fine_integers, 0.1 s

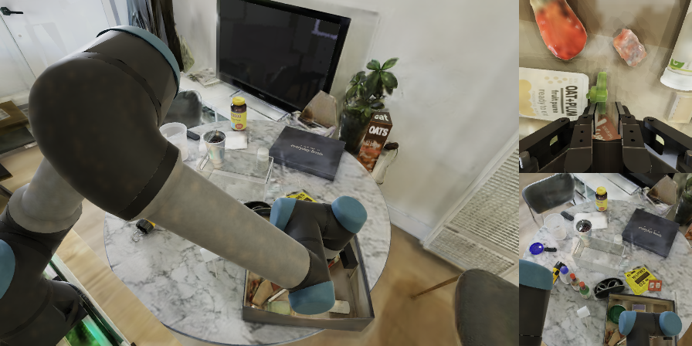R 472 -394 34, -14 16 -98, -75 -66 0, 21. Camera 122 -470 729, 60 41 -68, 60 -80 4
47167,-39422,3407,-27710,12584,2980,2109

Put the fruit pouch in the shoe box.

47167,-39421,6997,-27711,12585,2988,2124
